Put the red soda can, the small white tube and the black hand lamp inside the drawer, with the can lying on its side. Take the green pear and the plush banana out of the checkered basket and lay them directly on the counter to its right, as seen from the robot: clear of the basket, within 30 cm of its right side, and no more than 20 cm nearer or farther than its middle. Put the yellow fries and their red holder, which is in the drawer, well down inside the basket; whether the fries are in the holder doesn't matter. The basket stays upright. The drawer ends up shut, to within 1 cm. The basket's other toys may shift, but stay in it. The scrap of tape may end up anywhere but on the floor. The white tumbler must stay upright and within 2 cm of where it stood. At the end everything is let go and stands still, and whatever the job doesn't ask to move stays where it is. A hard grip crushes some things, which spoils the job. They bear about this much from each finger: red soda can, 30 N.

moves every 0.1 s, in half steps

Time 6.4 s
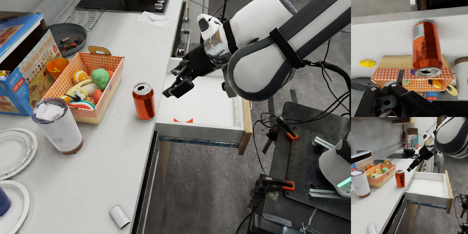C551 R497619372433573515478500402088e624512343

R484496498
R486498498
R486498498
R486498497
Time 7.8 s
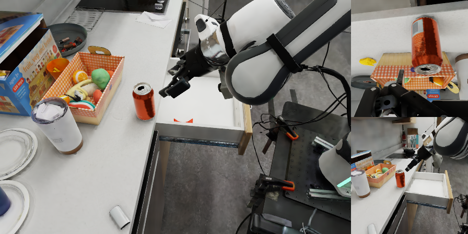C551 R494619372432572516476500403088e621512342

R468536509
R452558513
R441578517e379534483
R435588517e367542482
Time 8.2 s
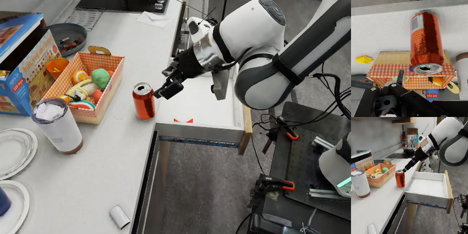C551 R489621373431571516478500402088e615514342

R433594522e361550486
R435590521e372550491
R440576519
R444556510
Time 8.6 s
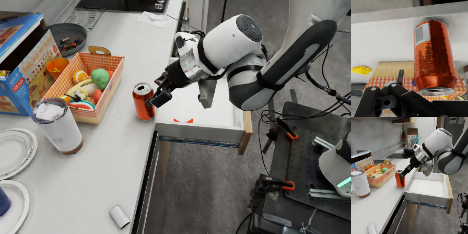C551 R483633376433573516477500403088e600519341

R450538506
R457526506
R463520506
R474512507
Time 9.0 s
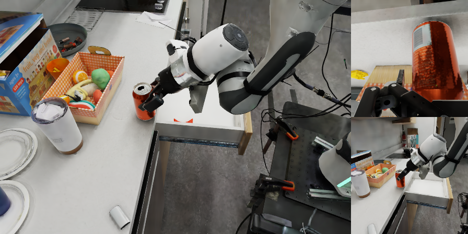C551 R478638376433573516476500403088e593523341

R481506505
R487500501
R491498501
R492496499
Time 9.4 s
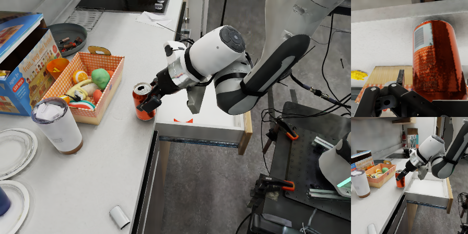C551 R476639377433573517476500403088e591524341

R494496500
R496498500499500502477
R497500501499500502477
R498502499500500500480
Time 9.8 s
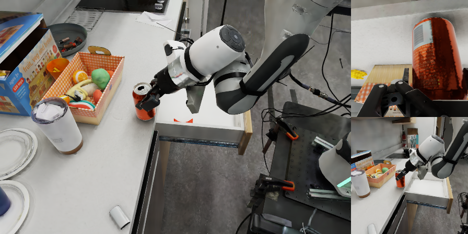C551 R476639377433572516476500403071e591524341

R498502499500500500490
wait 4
R502478501
R504454500
R516430498
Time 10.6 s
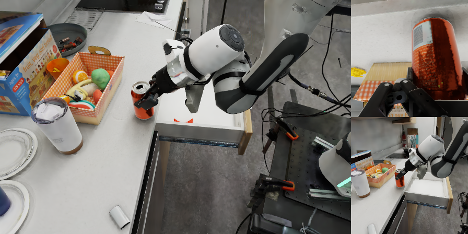C551 R475637377432571516477499403066e592524341

R533414498
R546416497
R561426494
R564446492499500493500
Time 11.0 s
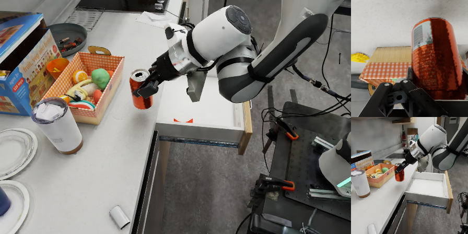C551 R476625377430570516476499403066e601519343

R563462489499500493500
R551478491500498494500
R542490491501498492500
R535498493501498492500
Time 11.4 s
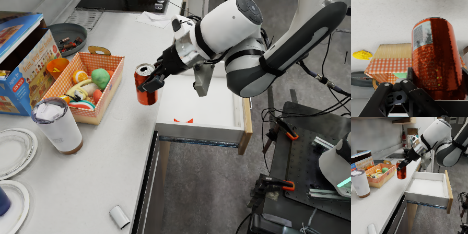C551 R480621377430570516476498403066e607516344

R530502491501498492500
R527502492503498493500
R526502493502498494500
R523498492
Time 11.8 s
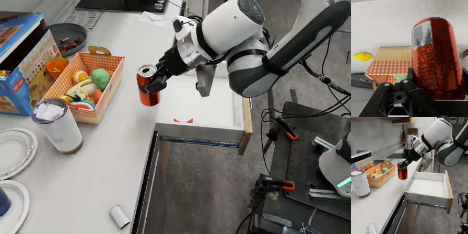C551 R482622377432571516477500403066e608516343

R517496496
R510498497
hold
hold
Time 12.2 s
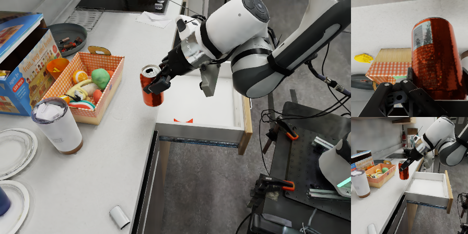C551 R484621376432572516477500403066e611515343

R495502502
R495500502
R495500502
R495500502
R495502502
R495502502
R495502502
R495502502
R505512515506492491500
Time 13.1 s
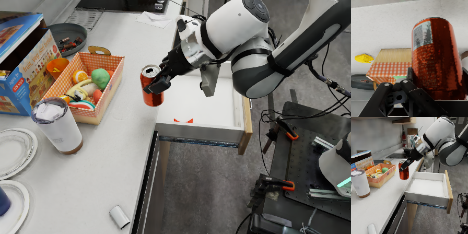C551 R484621376433572516477500403066e611515344

R513520527512488486500
R513518531510486485500
R516520541516488483500
R515518538516486483500
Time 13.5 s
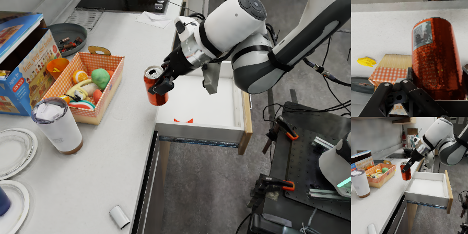C551 R487625380437576517483507402066e611515346

R512514529509484484500
R518520535513480479500
R521520532511478479500
R540538551518468466500
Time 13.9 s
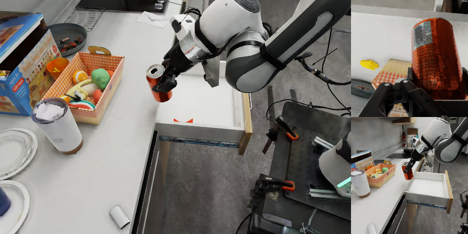C551 R489628385443581517492515401066e612515348

R555554568526458457500
R560564585533452451500
R559564593536450450500
R554566595536450448500
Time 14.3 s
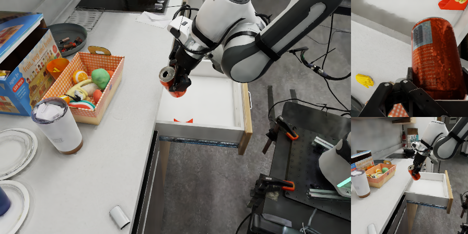C551 R499637395461590519521529407066e612516352

R552568599536450448500
R550568600538450449500
R548568599538450449500
R547570597538450449500e461532558
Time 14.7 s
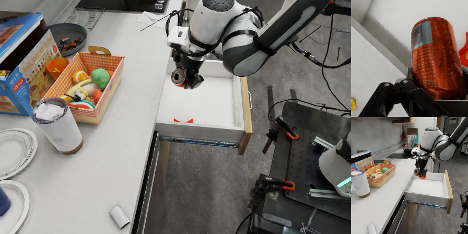C551 R510648409481594529553535423066e608518358

R545570596538450449500e458536556
R544568598538450449500
R545566602538450449500
R546564605538448449500
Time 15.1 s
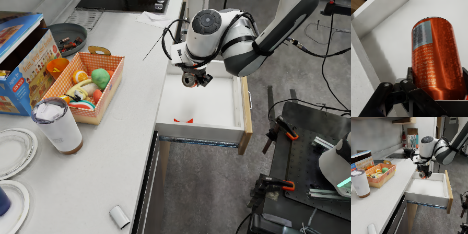C551 R520658423498590544579529446066e603523364

R544562604538448449500
R541558601537450450500
R540552598537452452500
R534560592534456458500
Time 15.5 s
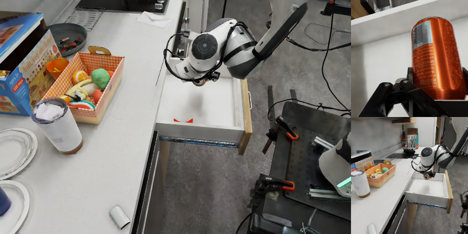C551 R529666438508579561595512472066e597529370

R529568583531458461500
R514586560521470474500
R501602539513480484500
R489600521507488494500
